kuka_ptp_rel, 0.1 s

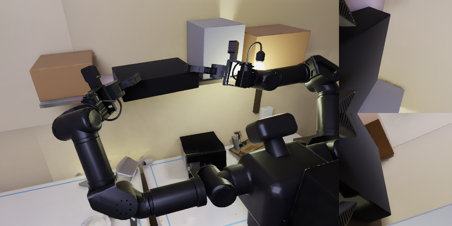R joints 40 -153 -87 -116 -150 -17 -45, 435 170 725, 74 67 -4, 61 -70 -37, 108. L joints 8 91 77 -81 124 74 -3, 417 432 724, 84 -53 -4, -48 -80 36, 108. Camera -503 522 1060, 84 -23 -48, -29 -96 -4

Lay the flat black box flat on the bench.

R: PTP_REL {A1 0.05, A2 -0.24, A3 0.20, A4 0.83, A5 -0.03, A6 0.51, A7 0.43}
L: PTP_REL {A1 0.38, A2 0.52, A3 -0.31, A4 0.28, A5 -0.74, A6 -0.33, A7 -0.73}
